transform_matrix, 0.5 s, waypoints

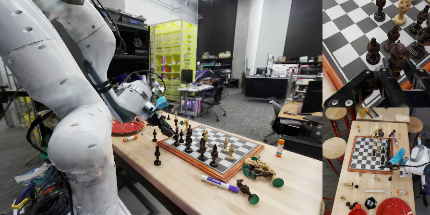R 410 101 71, 57 -47 -67, -62 -78 2, 25. Camera -103 -384 399, 64 73 -26, 75 -66 0
matrix: 0.533 -0.622 0.574 0.410 -0.406 -0.783 -0.471 0.101 0.742 0.018 -0.670 0.071; gripper: 0.025

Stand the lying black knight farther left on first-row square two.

matrix: 0.547 -0.621 0.561 0.414 -0.432 -0.784 -0.446 0.109 0.717 0.002 -0.697 0.066; gripper: 0.000
